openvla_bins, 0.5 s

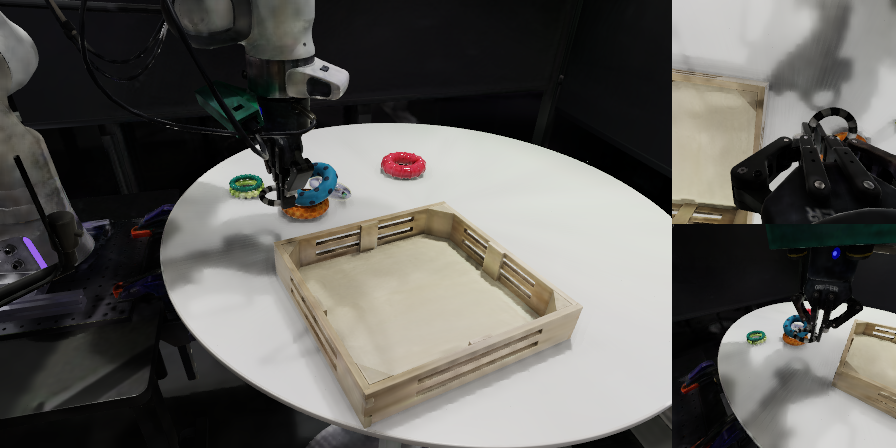R -78 -39 704, -4 84 55, -53 -48 70, 11. Camera 434, 1 -84 -54

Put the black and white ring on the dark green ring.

100 103 174 128 128 128 0
